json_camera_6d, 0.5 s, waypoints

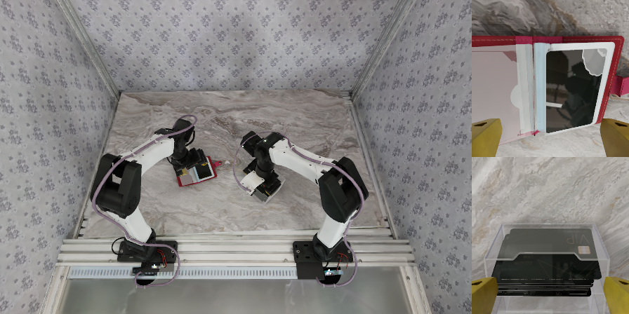R 90 98 960, -6 55 83, -71 -61 36, 77. L -163 42 1018, 23 41 88, 90 -44 -2, 70. Camera 955, 0 -50 -87
{"right": {"position": [0.090, 0.098, 0.960], "rotation": [-0.704, 0.570, -0.423, -0.708, -0.610, 0.356], "gripper": 0.077}, "left": {"position": [-0.163, 0.042, 1.018], "rotation": [-0.380, -0.798, 0.468, 0.897, -0.442, -0.023], "gripper": 0.070}}

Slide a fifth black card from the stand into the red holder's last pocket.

{"right": {"position": [0.088, 0.104, 0.967], "rotation": [-0.705, 0.569, -0.422, -0.706, -0.615, 0.351], "gripper": 0.060}, "left": {"position": [-0.167, 0.041, 1.019], "rotation": [-0.350, -0.813, 0.466, 0.758, -0.537, -0.369], "gripper": 0.054}}
